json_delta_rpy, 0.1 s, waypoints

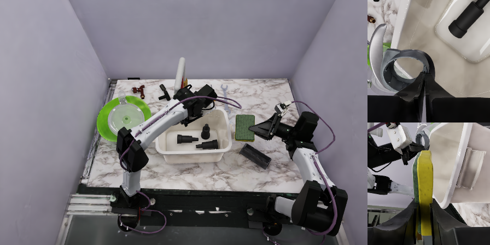R 282 -188 251, 41 91 -8, 23 -19 -95, 13. L 323 110 224, 45 15 -88, -72 -53 -46, 4. Camera -162 30 974, 53 8 -85, 10 -99 -3

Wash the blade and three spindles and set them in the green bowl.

{"right": {"position": {"x": 0.0, "y": 0.0, "z": 0.4}, "rotation": {"roll": -0.2, "pitch": 0.3, "yaw": -0.1}, "grip": 0.00}, "left": {"position": {"x": -15.2, "y": 37.3, "z": 9.9}, "rotation": {"roll": 3.1, "pitch": -5.4, "yaw": 4.0}, "grip": 0.00}}
